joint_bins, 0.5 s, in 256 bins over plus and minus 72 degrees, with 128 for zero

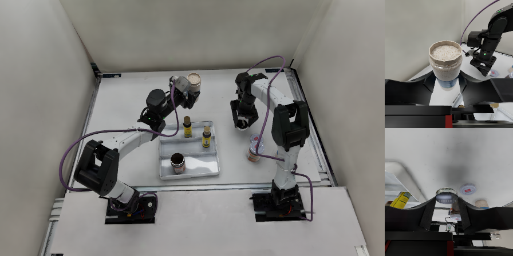R joints 15 117 97 -70 -3 13, 340 -192 83, -2 6 -100, 4 -100 -6, 57. L joints -29 86 53 36 16 8, 398 34 279, 71 -70 5, -69 -71 -15, 59. Camera -189 35 950, 51 1 -86, -2 -100 -2

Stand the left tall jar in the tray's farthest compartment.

132 140 136 129 130 132 48 147 126 121 131 150 126 52
